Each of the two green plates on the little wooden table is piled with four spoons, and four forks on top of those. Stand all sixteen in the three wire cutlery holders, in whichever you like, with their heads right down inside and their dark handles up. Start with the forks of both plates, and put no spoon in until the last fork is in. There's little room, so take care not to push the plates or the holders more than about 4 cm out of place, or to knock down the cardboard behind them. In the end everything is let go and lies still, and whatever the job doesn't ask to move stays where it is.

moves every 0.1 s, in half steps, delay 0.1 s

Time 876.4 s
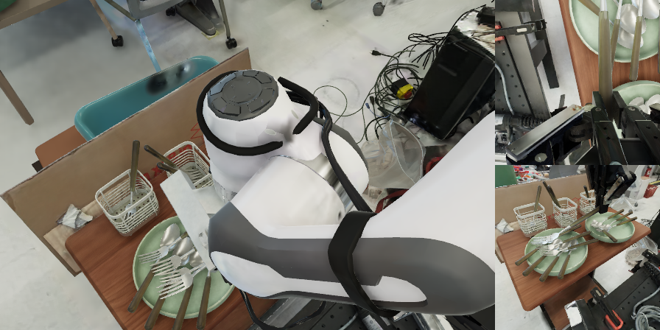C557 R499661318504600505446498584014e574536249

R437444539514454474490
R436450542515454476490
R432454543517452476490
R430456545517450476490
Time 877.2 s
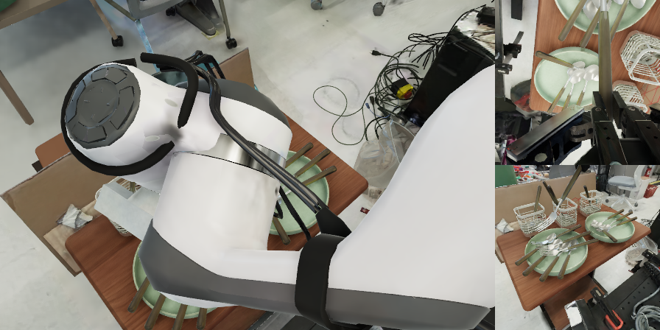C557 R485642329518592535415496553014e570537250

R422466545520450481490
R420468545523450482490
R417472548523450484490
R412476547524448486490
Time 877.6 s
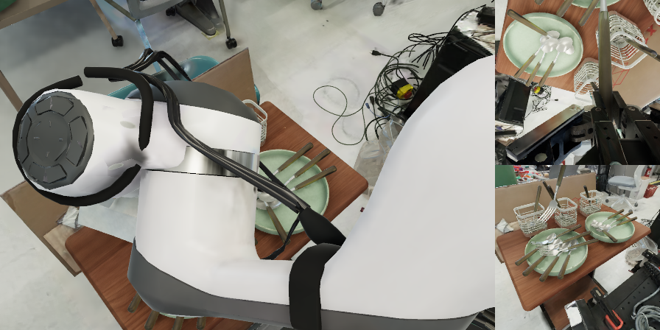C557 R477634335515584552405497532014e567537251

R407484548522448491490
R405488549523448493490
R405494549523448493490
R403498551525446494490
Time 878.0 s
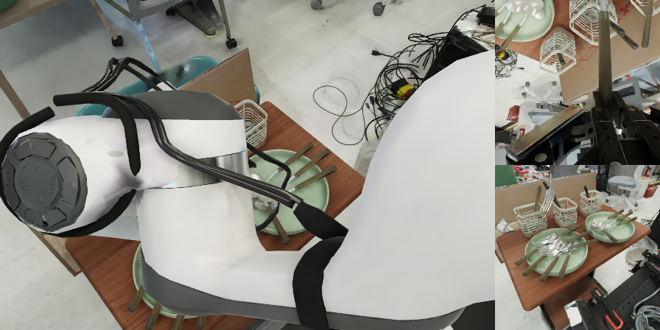C557 R468628342505574567400497510014e566538253

R404504555524448497490
R404510557524448498490
R404516557523450503490
R404520557524452505490
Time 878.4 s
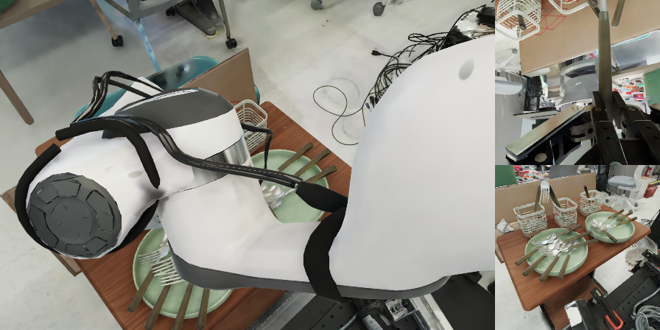C557 R457625349487562577401500484014e563539256

R406524555522454507490
R409526552518460508490
R422528543514466507490
R429530537507476504490
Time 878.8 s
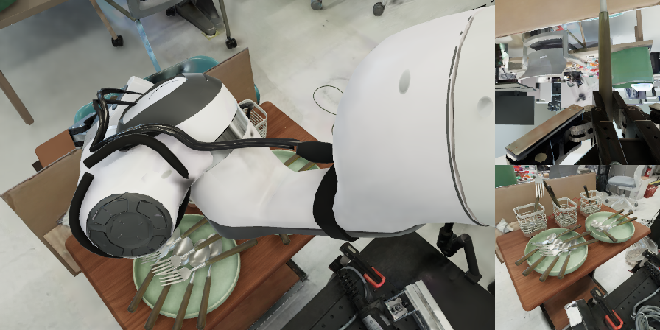C557 R447625356469550581407501464014e560541261

R437532529503482503490
R442532526501486504490
R448532522500488502490
R457536518498490500490
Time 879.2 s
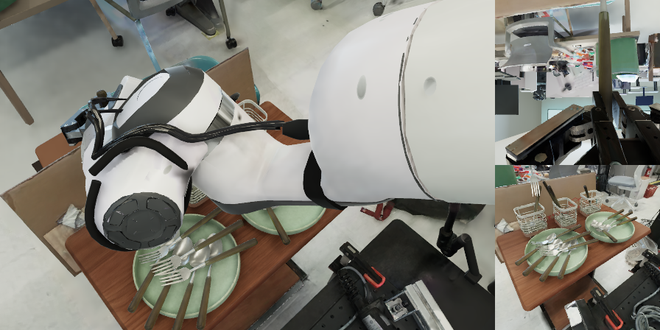C557 R441626359462545581410501457014e556543265

R464540514496492501490
R468542512496494501490
R473538508496494501490
R475536508496494499490
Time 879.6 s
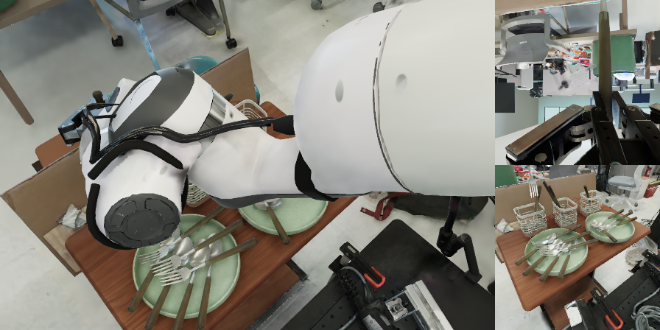C557 R439628361460543581410500456014e554545267

R477536505496496499490
R479532505496496499490
R479530505496496499490
R479526505
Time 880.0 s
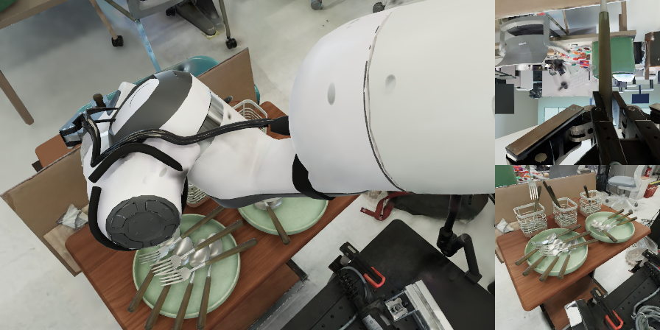C557 R439630361460544581410500456014e554545268

R479524505
R479524505
R479524505
R481522505
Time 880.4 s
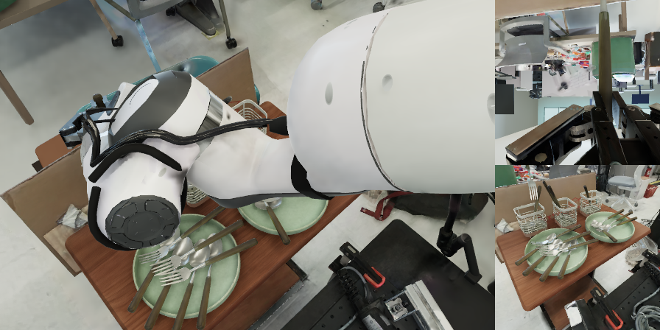C557 R438630361460544581410500456014e553546268

R484518502
R490508500
R496502499
hold
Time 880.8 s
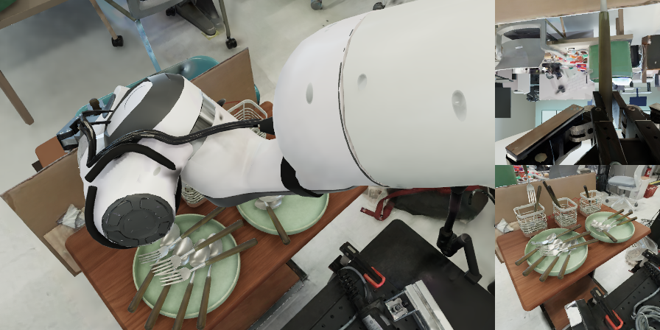C557 R436633362459545579411500454014e551548270

R504496501
R506496501
R506498499
R503498497
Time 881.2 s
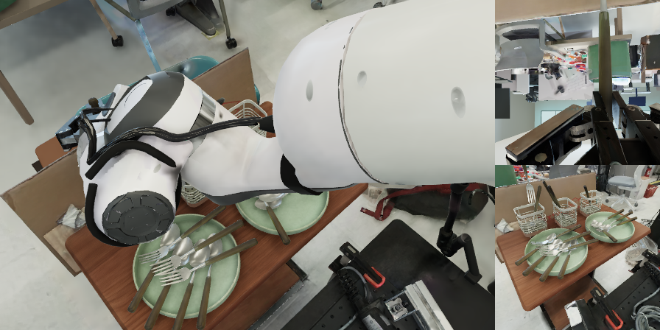C557 R435633362459545579411499454014e551548271

R503498497
R503496497
R506498499
R506498499
R506498499
R506498499
R506498499
R506498499
R505500497
R503500497
R503500497
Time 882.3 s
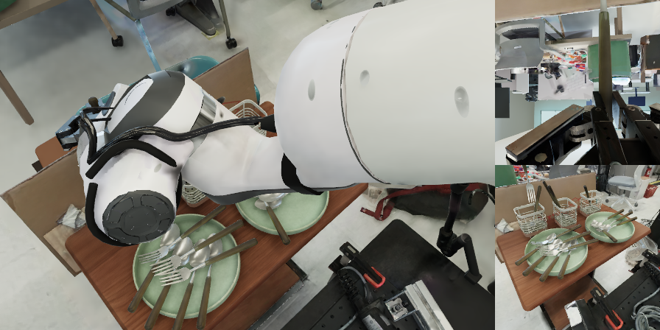C557 R436633362459545579411500454014e552548271

hold
hold
hold
hold
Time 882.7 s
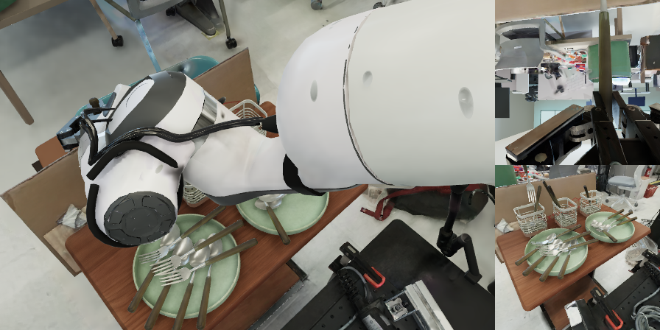C557 R436633361459545579411500454014e552547270

hold
R493530504498500499490
R487560505493500497490
R485562506493500497490
R487582505
R489586505
R489586505
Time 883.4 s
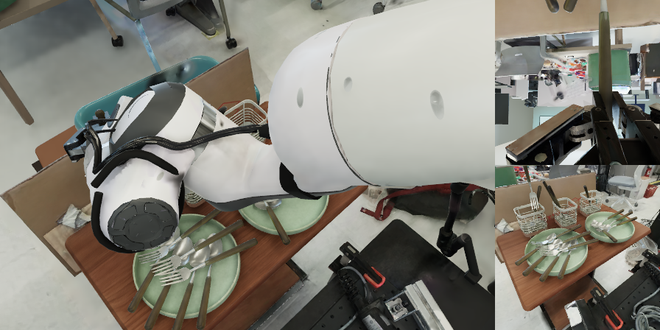C557 R437641361460548578412501453014e550549272

R487562507
R487554505499504506490
R487544505501504506490
R486540503501502506490
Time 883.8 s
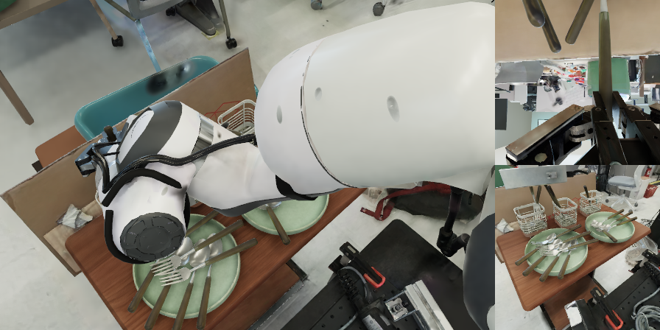C557 R437650360460550577412502453014e547552275

R486536503501502506490
R484534504501502506490
R484530504501504506490
R484528504501504506490
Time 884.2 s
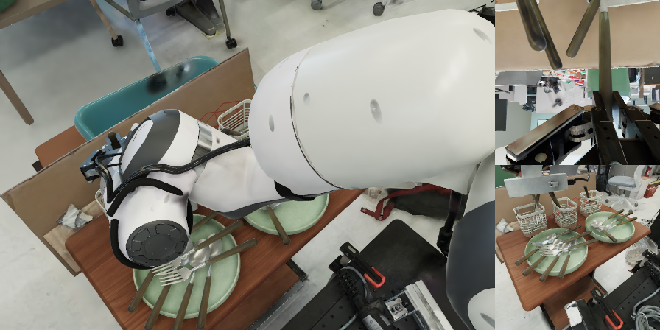C557 R438655360460550577412502453014e546553276

R482526504502504508490
R484524502502502508490
R487524499502502508490
R489522498501502506490
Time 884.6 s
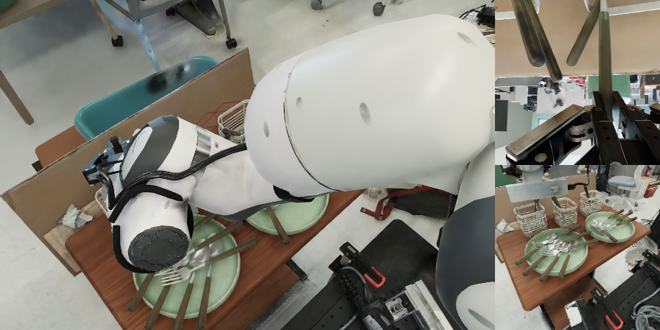C557 R438657360460549577412502453014e545554277

R489518498501502506490
R487514499501502506490
R488510501501504506490
R486510501501504506490
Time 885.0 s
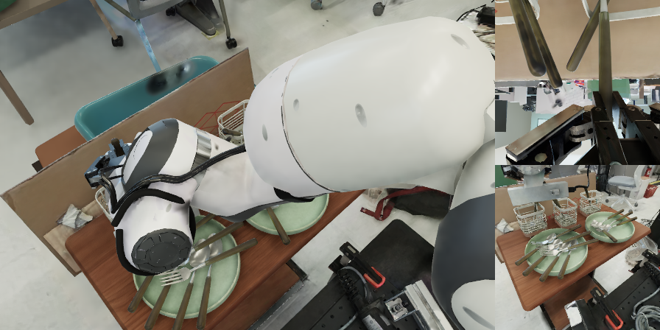C557 R438658360460549577412502453014e545555277

R488510501501504506490
R488510501499504506490
R488510501
R488506503
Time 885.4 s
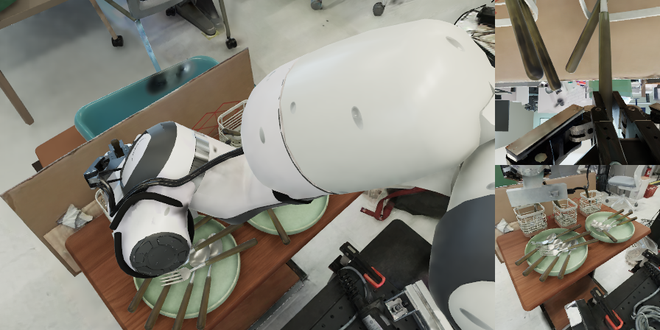C557 R438659360460549578411501454014e544555277

R491502504
R491498506
R493498506
R495498503
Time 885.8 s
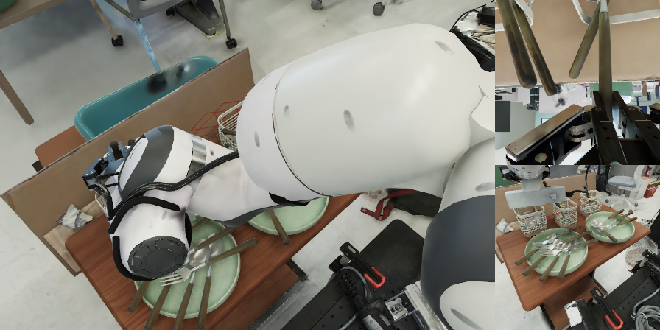C557 R437660360460548578411500454014e544556278

hold
hold
hold
hold
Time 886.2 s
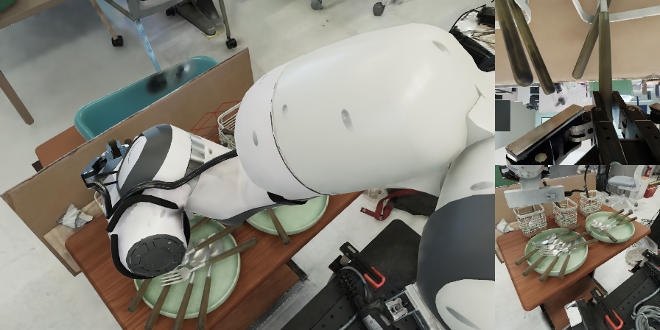C557 R436660360460548578411499455014e543556278

hold
R501500498500498500516
R501500498500498500516
R503498497500500500516
R503498495500500498508
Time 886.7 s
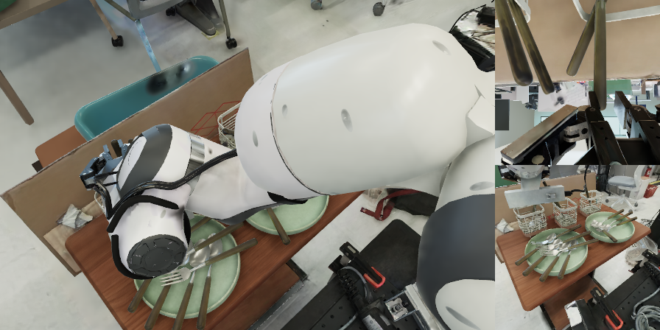C557 R436659360459548578411500454027e543556278

R514472480498500499500
R523446468495502497500
R545434457484514493500
R569432445476526487500
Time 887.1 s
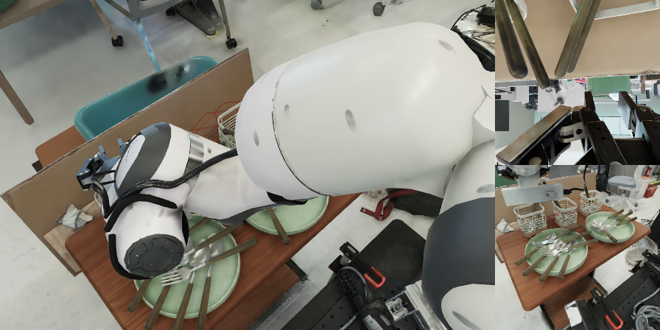C557 R436657359460549578411498455031e544555276

R583446442470534484515
R591462442469536483515
R597478449467540483511
R600490454467542483500
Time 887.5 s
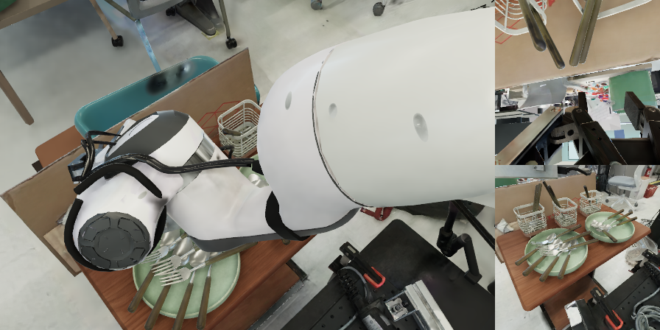C557 R442649353475562575404495471045e550548270

R599498457465542483500
R599500458466542485500
R597502459465540490500
R597504459465540492500
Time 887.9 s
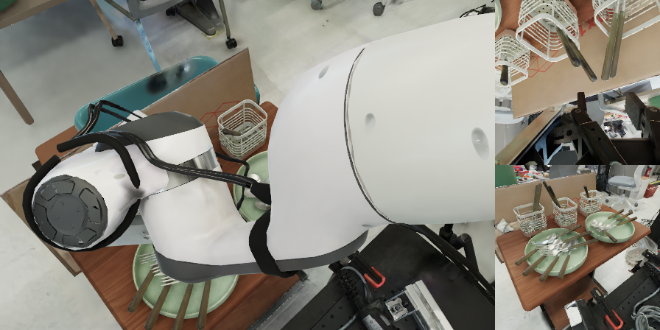C557 R453649348493575566400496494045e553545266

R597506459464540494500
R595508457462542496500
R593512458463542498500
R590514456463540500500
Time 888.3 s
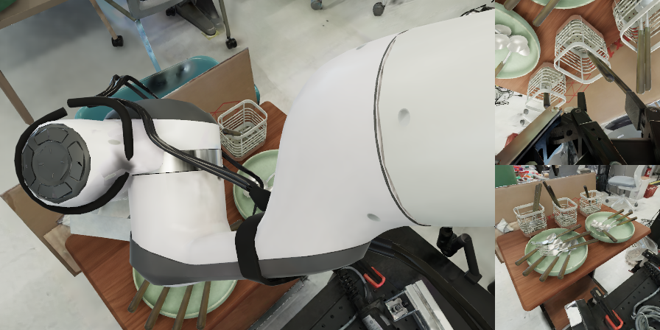C557 R463650344506585552402497517045e555544265

R590518454462540505500
R588520455463540507500
R588520455463540509500
R586522453465540510500
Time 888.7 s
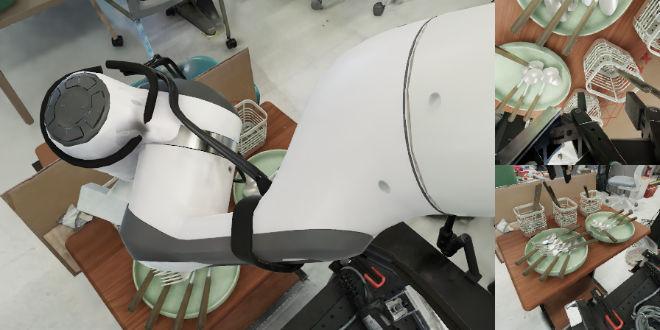C557 R472654340512593534408497539045e558542264

R584524454466540512500
R583524452466542514500
R582526454467542518500
R578528457470542521500
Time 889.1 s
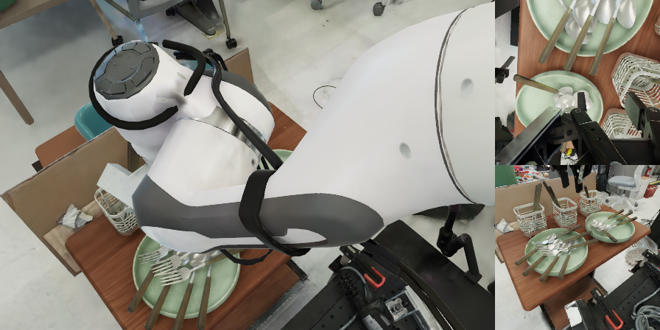C557 R481658336511598516419499559045e562541264

R575532460473542525500
R573534460475542526500
R569536461478540528500
R565538462478540528500
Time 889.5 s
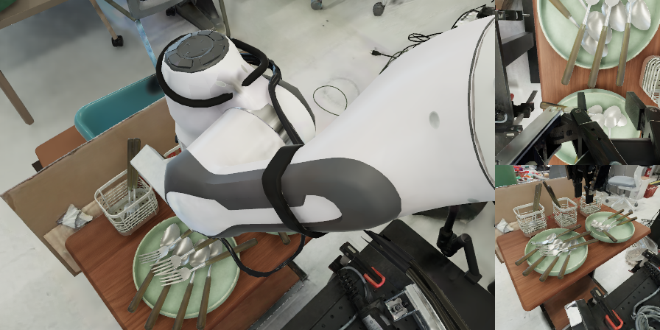C557 R489664332501600501435500576045e565540262

R558546466480542529500
R552548469484540528500
R542538476488530521500
R534534480493520516500
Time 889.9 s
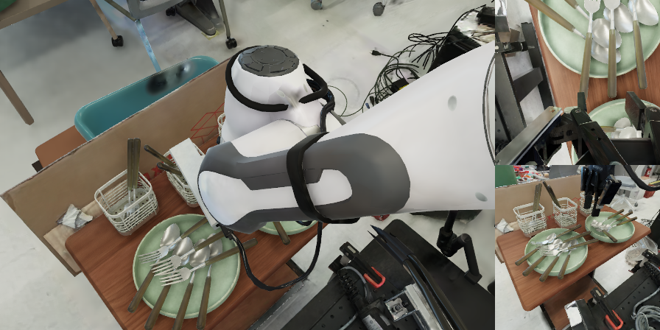C557 R494671329486599492453501588045e567539262

R525530484494514512500
R520530487496510511500
R519528492498508509500
R517528494497504507500
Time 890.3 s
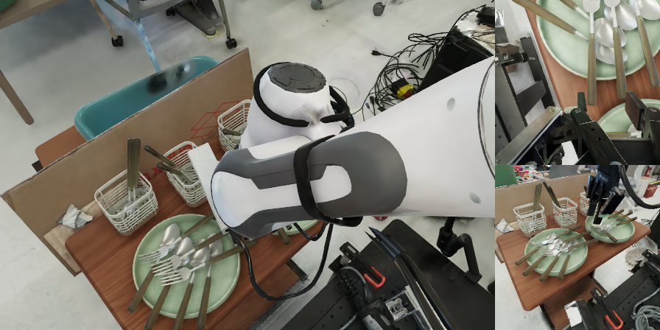C557 R496676327480598491460500592045e567539262

R515526494
R513526495
R514522497
R514522497
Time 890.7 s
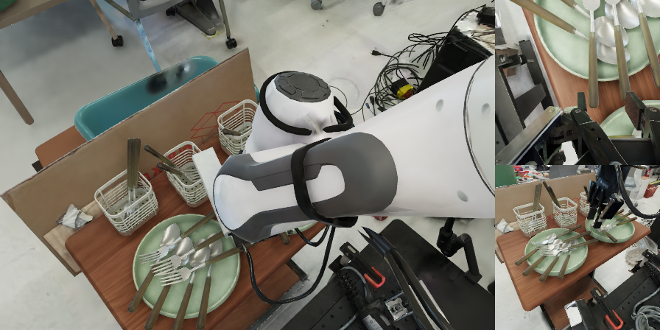C557 R496679327479597491462500592045e567540264

R513522495
R513516495
R513512495
R513508495
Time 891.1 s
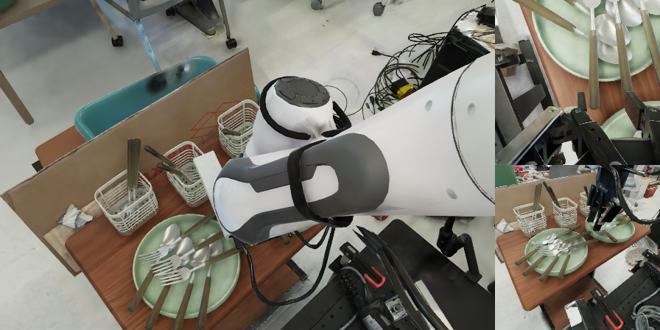C557 R496681327479597491462500592045e566541265

R511504495
R511504495
R511504495
R509502496
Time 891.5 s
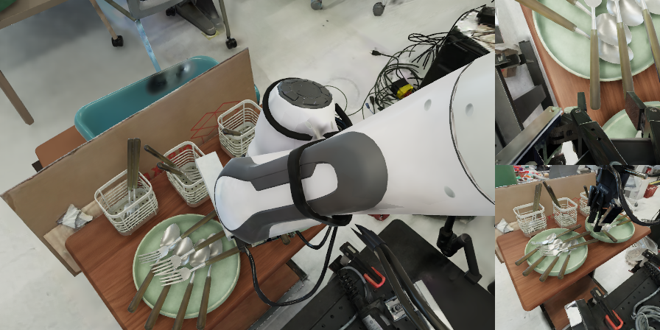C557 R497682327478597491462500592045e566541266

R505500497
R501496498
R499496496
R497496497
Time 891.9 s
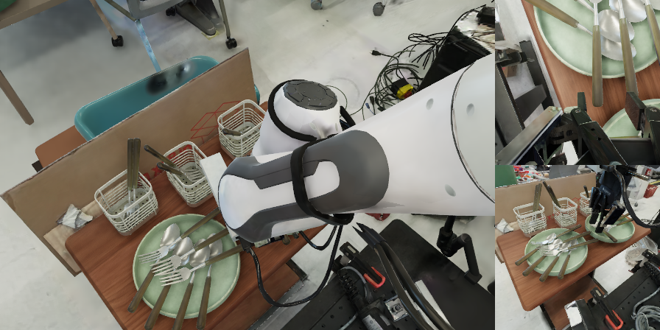C557 R498683327478597490462500592045e566541266

R500496498
R500496500
R502496500
R502496500
hold
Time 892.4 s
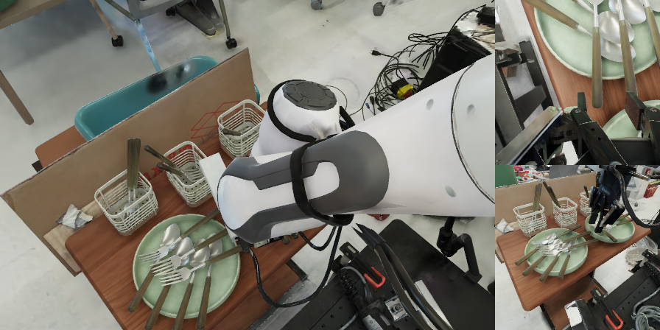C557 R498682326478597491461500592045e566541266

hold
hold
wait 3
R499528502500502500494
R497550507500502500495
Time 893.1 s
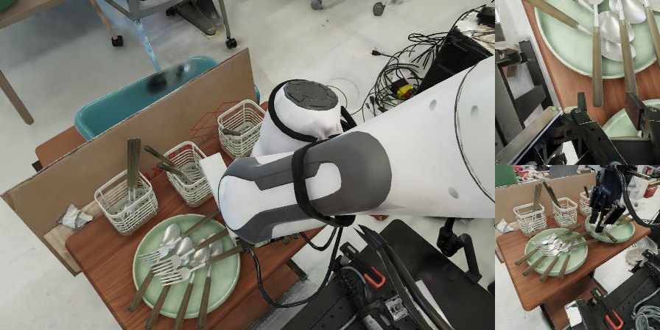C557 R498682326478597491462500592044e566541266

R496562509
R494572510
R492570510
R490562509
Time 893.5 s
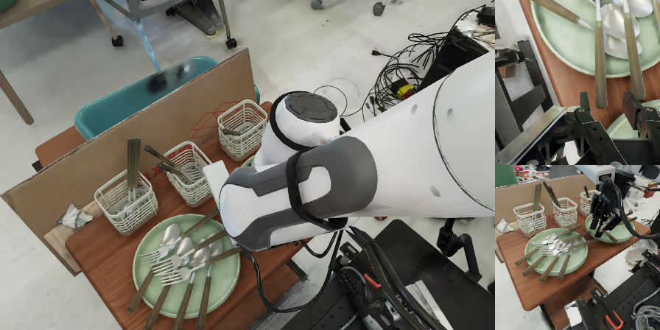C557 R499688326478597491463500593040e564542269

R488548511
R486538511
R485534514
R485532514
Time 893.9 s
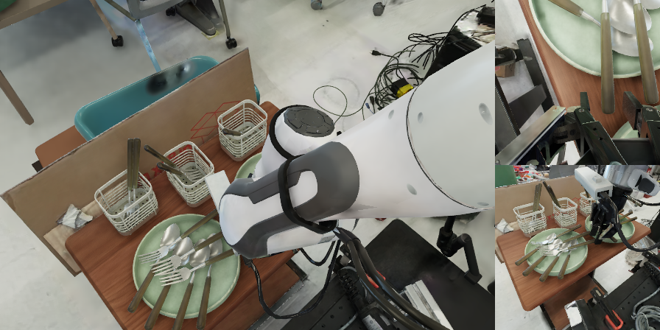C557 R499694325478597491463500593040e562545273

R485528516
R488528511
R489528507
R489526505
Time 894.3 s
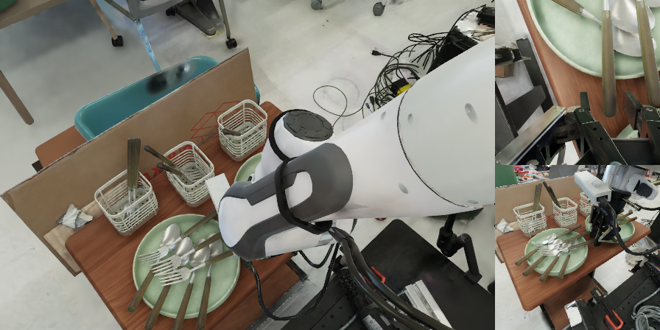C557 R499696325478597491463500593040e561545274

R489524507
R492520508
R492516510
R492514510
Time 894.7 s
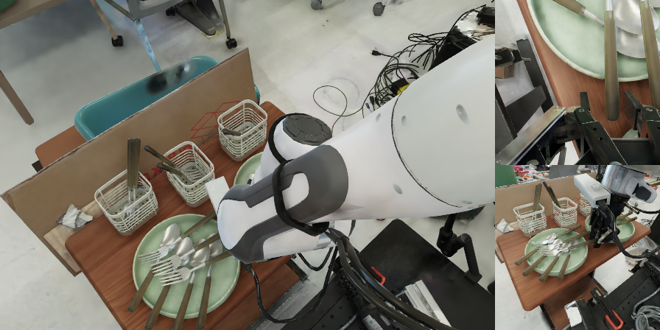C557 R499697325478597491463500593040e560546275

R492514510
R492514510
R492512508
R493506506
